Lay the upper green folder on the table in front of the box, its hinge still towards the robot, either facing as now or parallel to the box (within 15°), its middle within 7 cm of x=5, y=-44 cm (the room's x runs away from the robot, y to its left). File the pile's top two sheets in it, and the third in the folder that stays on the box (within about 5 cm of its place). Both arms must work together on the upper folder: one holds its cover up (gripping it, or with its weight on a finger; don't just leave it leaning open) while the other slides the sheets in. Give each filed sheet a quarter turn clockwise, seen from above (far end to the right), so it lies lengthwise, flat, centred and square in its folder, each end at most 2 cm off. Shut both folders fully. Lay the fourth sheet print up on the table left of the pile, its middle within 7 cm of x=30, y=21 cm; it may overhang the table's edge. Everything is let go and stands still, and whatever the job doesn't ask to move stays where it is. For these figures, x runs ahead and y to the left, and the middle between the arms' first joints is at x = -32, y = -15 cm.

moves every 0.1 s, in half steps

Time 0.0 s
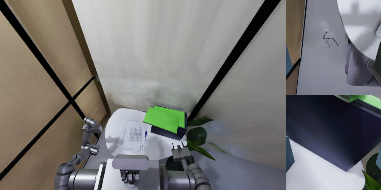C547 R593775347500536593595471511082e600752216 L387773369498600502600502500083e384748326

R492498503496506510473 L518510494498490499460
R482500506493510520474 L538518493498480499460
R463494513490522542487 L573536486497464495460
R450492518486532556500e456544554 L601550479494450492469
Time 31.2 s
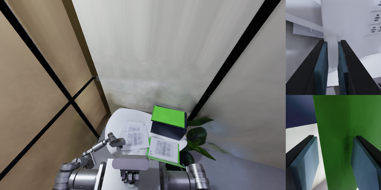C547 R600803304447481583415518450031e606765238 L447825353526596490596474507009e385758315

L491498550502556501493
L547498525504542493493
L595496500504524483493e570504502
L615498478503514479493e572520478
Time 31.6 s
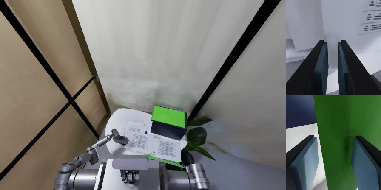C547 R600803304447481583415518450031e606765238 L460825357531594485592467480009e394754322

L617500469500504479493
L615500465500502479493
L615502465503502479493
L612504465504504477493
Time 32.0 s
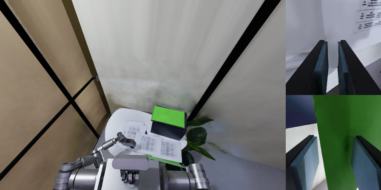C547 R600803304447481583415518450031e606765238 L484825350545588486585453478009e405757317

L611506464504504477493
L608508464507504477493
L606510463510504477493
L602512461510504477493
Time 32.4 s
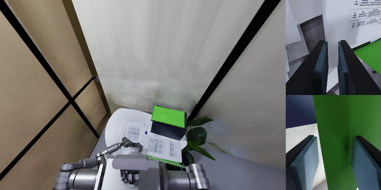C547 R600803304447481583415518450031e606765238 L507827344560579490575440472009e416759311

L601514463510504477493
L584516470509504481493
L570516474505504485493
L547512482502502491493
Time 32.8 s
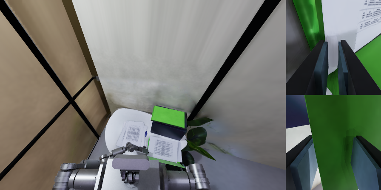C547 R600803304447481583415518450031e606765238 L524830338570571493566432467009e425758307

L526506491
L511504496
hold
hold
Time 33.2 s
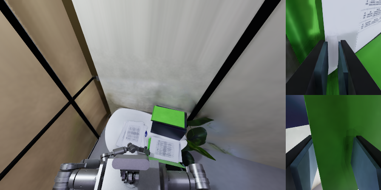C547 R600803304447481583415518450031e606765238 L526831337570571493566432467009e426756310

hold
L504498498503500497493
L510498498
L518498497501500496493
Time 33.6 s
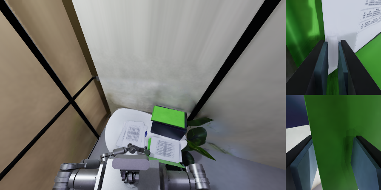C547 R600803304447481583415518450031e606765238 L528831337571570494564431466009e426755310

L527496497502502491493
L521498497502502494493
L513500500503500497493
L506500500501500498515
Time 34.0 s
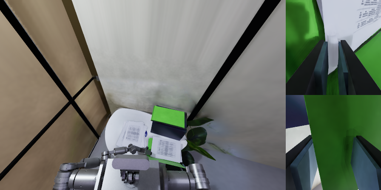C547 R600803304447481583415518450031e606765238 L532830337574567495561429465011e428753313

L503500500500500500515
L503500500499500502508
hold
hold
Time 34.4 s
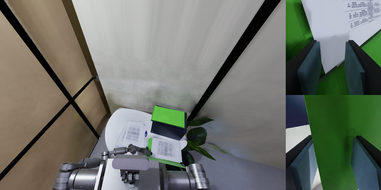C547 R600803304447481583415518450031e606765238 L532830336574567495562429465022e428753313

hold
hold
hold
L493492502
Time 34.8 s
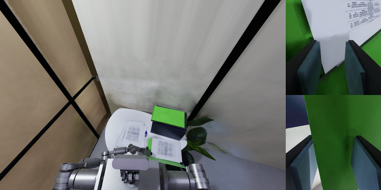C547 R600803304447481583415518450031e606765238 L532829336574567495562429465022e426754313

L486482501
L466460502496496499500
L452442501489492498500
L443446498470476498522e440546453
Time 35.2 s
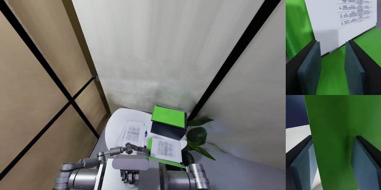C547 R600803304447481583415518450031e606765238 L524820336575566494563427474029e415759311

L443452496453460496522e455550427
L447454491447454494509
L447454491450456494500
L459456483449456495500
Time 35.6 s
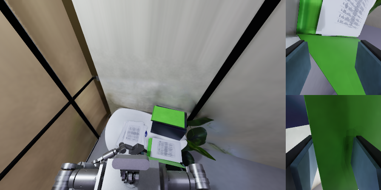C547 R600803304447481583415518450031e606765238 L513810334579561494560424525044e408767297

L471458475449456495500
L490456462449458495500
L501458453449458495500
L506458450449456495500
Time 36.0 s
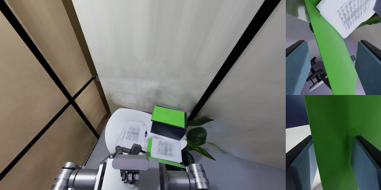C547 R600803304447481583415518450031e606765238 L511801326582557498543441569044e410770282

L506458450447456494500
L520470456453460493500e524498433
L531484461460466494500e520496449
L539506476480484499500
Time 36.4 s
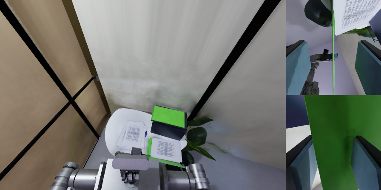C547 R600803304447481583415518450031e606765238 L516796318584555503519466592044e416770268

L546522492494496500500
L534520500e500500524
L521514500e488504529
L509508502
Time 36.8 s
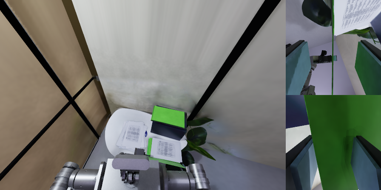C547 R600803304447481583415518450031e606765238 L522799318584555503518467593044e418770270

hold
hold
hold
hold
L500500500500500500468
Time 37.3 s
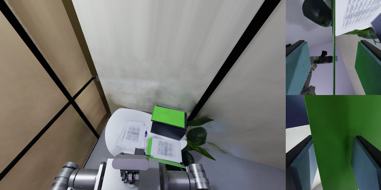C547 R600803304447481583415518450031e606765238 L522800318584555503518467593037e418770271

L500500500500500500468
L500500500498500499482
L500500500500500500495
hold
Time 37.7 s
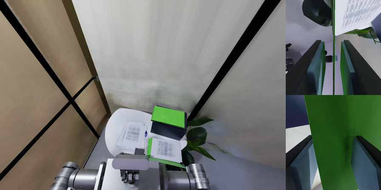C547 R600803304447481583415518450031e606765238 L522799318584554503518467593014e417770271

hold
hold
hold
R513500498
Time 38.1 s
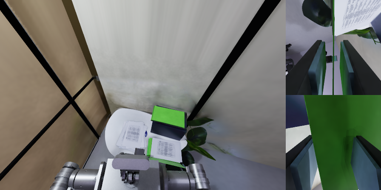C547 R601803303447481583415517450031e606765237 L522799318584555503518467593013e417770271

R525500495
R548498499486500501500
R565498504472500505500 Le485504514
R559504514449500506494e498470435 Le483504517
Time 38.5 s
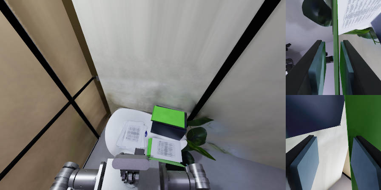C547 R612803305448493585415507448030e610762234 L522799318584555503518467593013e416770272

R547510528431500509494e493460420
R518520537427498511500
R511532549428498509500
R507536553428498509500
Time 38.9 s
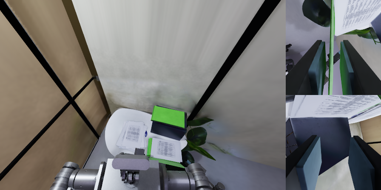C547 R618809314447535577416470455026e614755225 L522800318584555503518467592013e416770272

R509536553427498508500
R509536553427498508500
R510536556428498509500 Le489502509
R513534559428498509500 Le489502509
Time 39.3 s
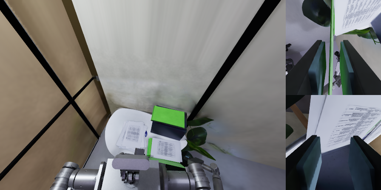C547 R619818325442566547420443480026e632750240 L522799318584555503518467593013e415770273

R517534560427498508500
R517542557438498507500
R515550556447500507500
R507538541465500504500
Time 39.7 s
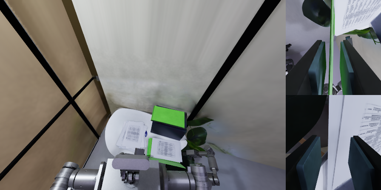C547 R622828335437576514424436507026e639749273 L522799318584555503518467593013e415770274

R501522533482500503500
R501514511490500502500
R499500507
hold
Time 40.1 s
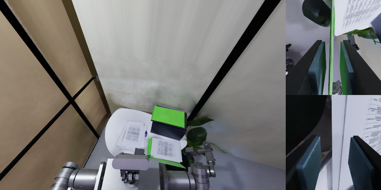C547 R622830338436576509424436511026e637749284 L522799318584555503518467593013e414770274

hold
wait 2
R494504500
R490510502
R482516503
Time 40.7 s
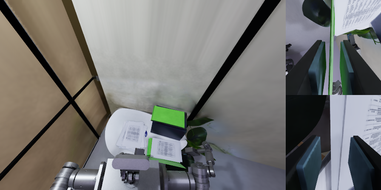C547 R621831338436576509424435511026e636749284 L522799318584555503518467593013e414770274

R476520503
R480518501500498500500
R486512501
R493506499500500500495
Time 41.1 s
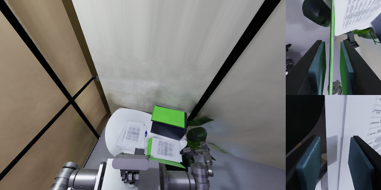C547 R617835338436576509424435510025e634751284 L522800318584555503518467593013e414770274

R497502500500500500495
R500500500500500500494
R500500500500500500494
R500500500500500500494
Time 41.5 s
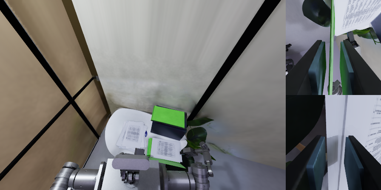C547 R617835338436576508424435510017e634751284 L522800318584555503518467593013e414770274

R500500500500500500494
R500500500500500500494
R500500500500500500495
R500500500500500500495
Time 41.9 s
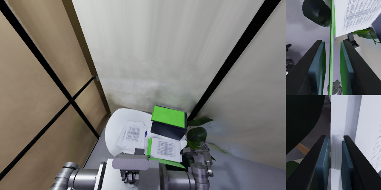C547 R617835338436576508424435510009e634751284 L522800318584555503518467593013e414770274

R500500500500500500495
R500500500500500500495
R500500500500500500495
R500500500500500500495
R500500500500500500507
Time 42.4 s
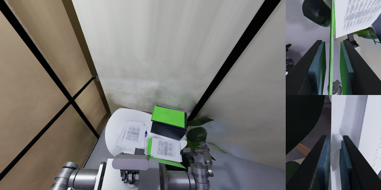C547 R617835338436576508424435510009e634751284 L522799318584555503518467593013e414770274

hold
hold
hold
hold
R500494500
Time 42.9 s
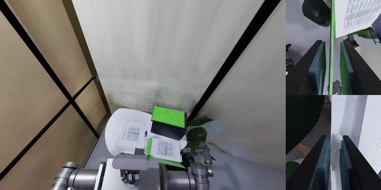C547 R617835338436576509424435510009e634751284 L522799318584555503518467593013e414770274

R499486502
R487486500
R479488497
R473494495500502500500
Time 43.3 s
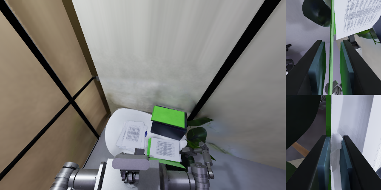C547 R614832338436576509424436510009e634752280 L522799318584555503518467593013e414770274

R470498495
R474502496
R481502497
R490500499
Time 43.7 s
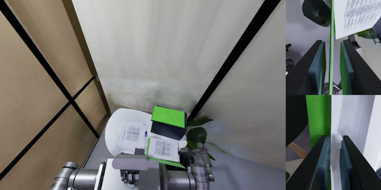C547 R609832337436577509424436511009e634753277 L522799318584555503518467593013e414770274

hold
hold
hold
R497500500500502500515
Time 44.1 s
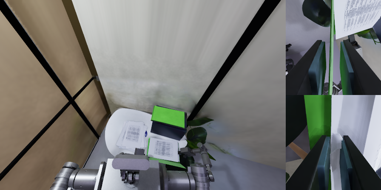C547 R609832338436577509424436511012e633753277 L522799318584555503518467593013e414770274

R494500500500502500515
R496500499500500500507
hold
R506490500
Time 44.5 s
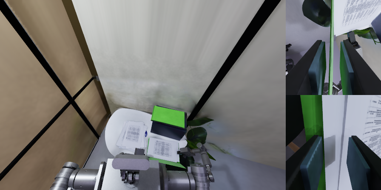C547 R608831338436576509424436511023e634753275 L522799318584555503518467593013e414770274

R513482498
R526462491513500498500
R537446485527500497500
R537452469549500492522
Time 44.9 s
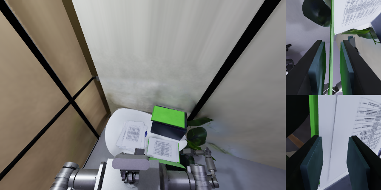C547 R614823336438575522423436501030e636751264 L522799318584555503518467593013e414770274

R533462459567500489522
R529466448570500489509
R526466451570502489500
R520468449572502491500
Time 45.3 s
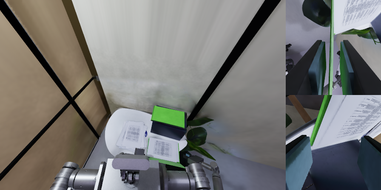C547 R620814327443558559418453467045e629751236 L522799318584555503518467593013e414770274

R515468446572502491500
R499470433572504491500
R485470423573504492500
R479472421573502492500
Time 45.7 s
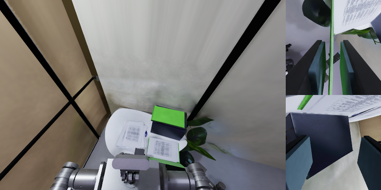C547 R619808312446521581416484448045e615756227 L522799318584555503518467593013e414770274

R477470422572502491500
R466476444562502493500
R456484465552502495500
R450492494535502496500
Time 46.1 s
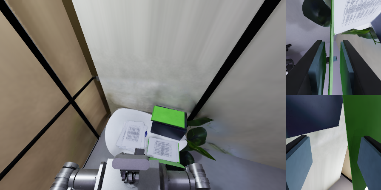C547 R610803301446488584416512448045e613761235 L522799318584555503518467593013e414770274

R447498515520502499500
R455502512511500499500
R471502509508500499500
R488502505
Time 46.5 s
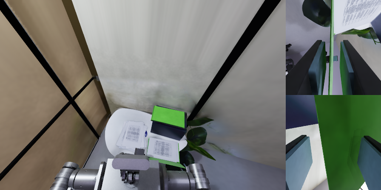C547 R602803303447481582416518449045e610764238 L522799318584555503518467593013e414770274

hold
hold
hold
hold
R500500500497500500487
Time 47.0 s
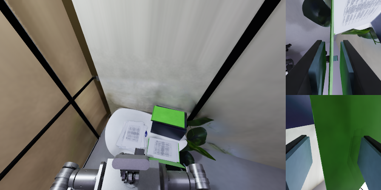C547 R602803304447481582415518450041e610764238 L522799318584555503518467593013e414770274

R500500500497500500487
R498500499500500500494
hold
hold
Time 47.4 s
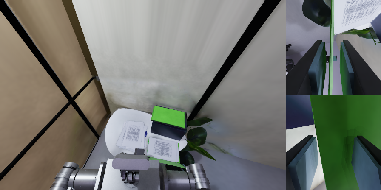C547 R602803303447481583415518450033e609764237 L522799318584555503518467593013e414770274

hold
L490494499500500500517
L477486499500500500517
L458476503504504501507
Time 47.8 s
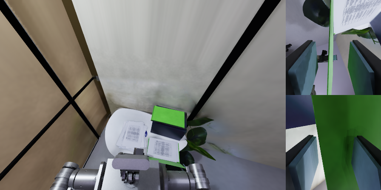C547 R602803304447481583415518450033e609764237 L519797318583555503519466592030e412771275

L440470509509506502500
L456500533530522508479
L478532550549536513479
L483542562557538517491e489490567
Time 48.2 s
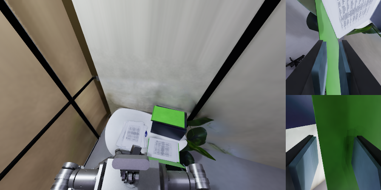C547 R602803304447481583415518450033e609764237 L511799325580560502538446575010e404771286

L485542561555538516500e501488554
L491540556554538515500
L493544554554538517500
L502548544554538517491e515488529
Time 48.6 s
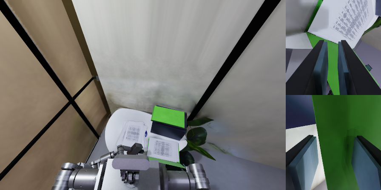C547 R602803304447481583415518450033e609764237 L509809337573568506562429533005e403768298

L510550535555538516491e528494508
L516550527551538515500
L516552527552540516500
L522554527552536516500e538494496
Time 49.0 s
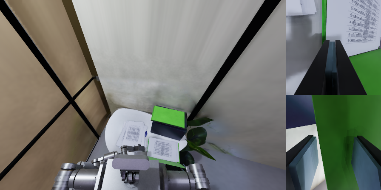C547 R602803304447481583415518450033e609764237 L512820343568572514573434485000e408766301

L527556524548534515500e550498482
L526540509528522508500
L519524506513510503500
L512510505507504501500e520498489
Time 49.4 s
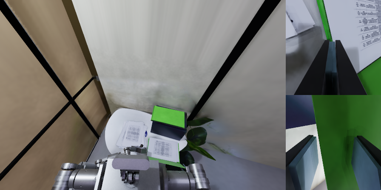C547 R602803304447481583415518450033e609764237 L517828346566573518573443462000e415765300

L504504501e513502485
hold
hold
hold
L504506501
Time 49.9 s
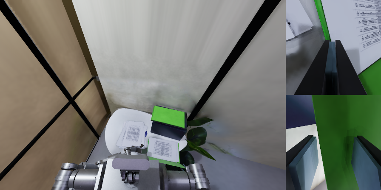C547 R602803304447481583415518450033e609764237 L517828346566573519573443462000e417765298

L510512504
L519518506
L524522505
L524514503e539488494
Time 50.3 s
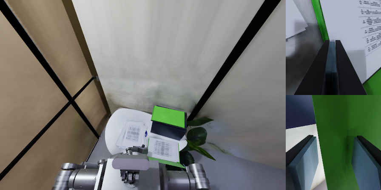C547 R602803304447481583415518450033e609764237 L521832347566573519573443462000e421763299

L523506498e536490492
L525500495
L521500497
L515500497
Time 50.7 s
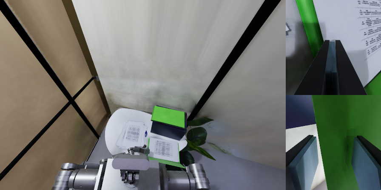C547 R602803304447481583415518450033e609764237 L526832346566573519573443462000e426761300

L510500498
L506500500
hold
hold
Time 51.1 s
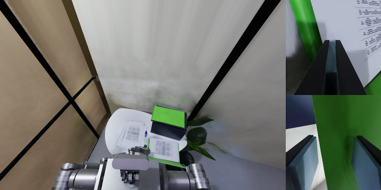C547 R602803304447481583415518450033e609764237 L527833346566573519573443462000e426760302

hold
hold
L491490498
L485478495
